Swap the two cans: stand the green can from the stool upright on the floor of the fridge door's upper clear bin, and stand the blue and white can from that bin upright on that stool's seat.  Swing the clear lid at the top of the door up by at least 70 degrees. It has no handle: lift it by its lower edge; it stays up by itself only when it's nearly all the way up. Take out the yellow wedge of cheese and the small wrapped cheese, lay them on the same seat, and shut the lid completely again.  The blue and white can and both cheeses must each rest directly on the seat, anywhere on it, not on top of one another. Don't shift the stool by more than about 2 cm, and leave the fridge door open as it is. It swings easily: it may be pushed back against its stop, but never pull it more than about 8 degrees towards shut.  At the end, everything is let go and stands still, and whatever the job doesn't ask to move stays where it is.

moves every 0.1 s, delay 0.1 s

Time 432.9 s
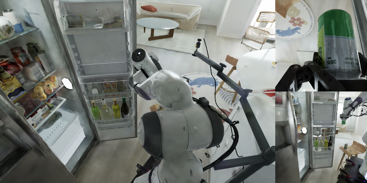C541 R513642464517572567403501524066e528584308

R419451503502490501490
R416454506502491501490
R415455508503491501490
R415459523503493502490
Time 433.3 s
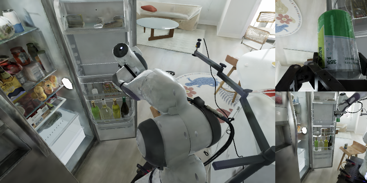C541 R487633459510572568401503512066e526584307

R416463538502495503490
R429472556502497503490
R441479570502499504490
R458484570502501504490
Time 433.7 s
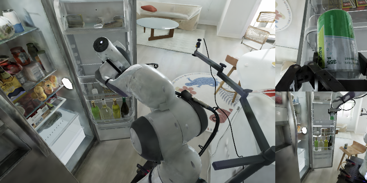C541 R465628464506572569400503505066e521585315

R470486565502502504490
R481485550502502503490
R488482537502502503490
R493480527502501503490
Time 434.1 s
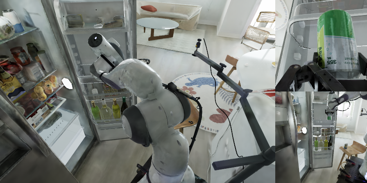C541 R460629475506572569400503506066e515589326

R495480522503501503490
R496481520503501503490
R497483519502501503490
R497483518502501503490
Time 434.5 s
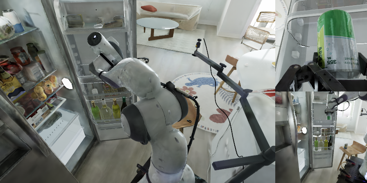C541 R459629476506572569400502507066e514590329

R498481516503500502490
R498480512503500501490
R498481507503499501490
R499485502
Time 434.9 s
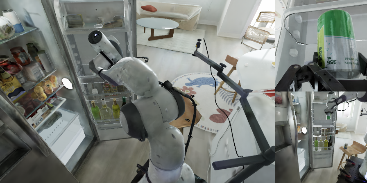C541 R459626480506572570400500508066e513591331

R500491499
R501498498
R502502498
R502503497
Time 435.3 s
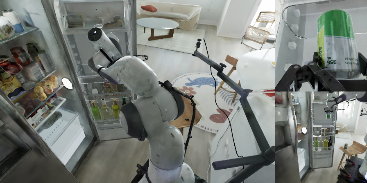C541 R458623481505571571400500507066e513591332

R502503498
R501502498
R501502498
R501502497
R501502498
R501502498
R501500498
R501499498
